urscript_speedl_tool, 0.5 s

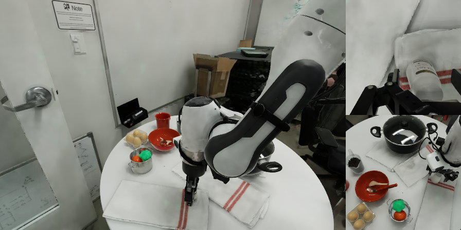R 69 498 382, 3 100 -1, -31 0 -95, 72. Camera 533, 0 46 89, 100 -1 0

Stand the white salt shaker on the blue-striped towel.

speedl(in_tool([-0.001, 0.000, -0.001, 0.00, 0.00, 0.00]), a=5)
rq_move(37)
